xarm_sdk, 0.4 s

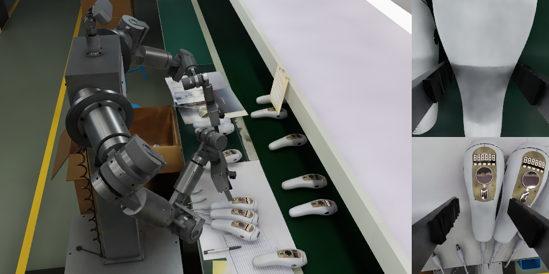R 403 -163 96, 34 -5 -94, -15 -99 0, 59. L 436 356 50, 18 -1 -98, 0 -100 1, 64. Camera 103 -1553 1337, 12 82 -56, 99 -14 0
right.set_servo_cartesian([402.9, -162.7, 96.5, 179.8, -20.3, -8.3])
right.set_gripper_position(519)
left.set_servo_cartesian([435.6, 356.5, 50.1, 179.6, -10.4, 0.0])
left.set_gripper_position(570)

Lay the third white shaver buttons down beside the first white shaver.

right.set_servo_cartesian([402.9, -162.6, 96.5, 179.7, -20.3, -8.4])
right.set_gripper_position(514)
left.set_servo_cartesian([434.5, 357.6, 30.6, 179.8, -10.3, -0.1])
left.set_gripper_position(204)
